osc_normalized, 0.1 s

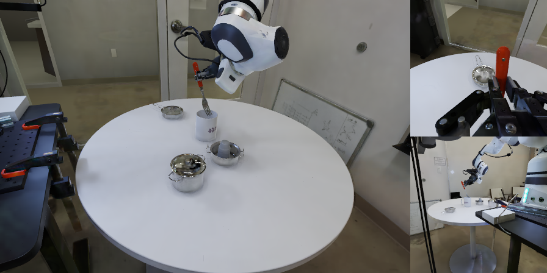R 646 118 223, -22 86 -46, 96 26 4, 17. Camera 333 -599 458, 37 77 -52, 91 -41 6

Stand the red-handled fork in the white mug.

[0.003, -0.013, -0.064, 0.000, 0.000, 0.000, 1.00]
